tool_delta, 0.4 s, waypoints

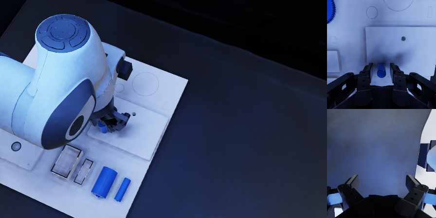R 269 489 39, -1 100 -3, -33 -3 -94, 85. L -128 732 282, 1 100 0, 92 0 -39, 32. Camera 787, 0 92 39, 100 0 0

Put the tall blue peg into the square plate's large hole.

L498500496500499500468
